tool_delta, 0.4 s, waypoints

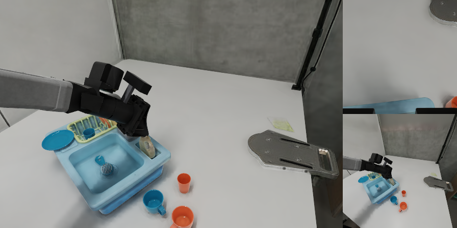R -96 401 469, 61 65 45, 59 0 -81, 8. Camera 565, -2 58 82, 100 4 0

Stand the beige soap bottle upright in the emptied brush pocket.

R497499505501501500492
